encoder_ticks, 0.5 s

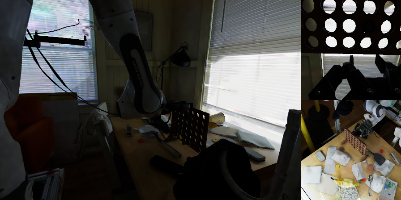R joints 2 18 20 -137 -157 114 162, 653 181 259, 100 1 -2, -1 100 -4, 51. Camera 182 -374 431, 43 88 -22, 90 -43 2
2076,2248,2272,493,265,3344,3891,51

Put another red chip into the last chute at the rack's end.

2083,2165,2284,446,297,3452,3733,51
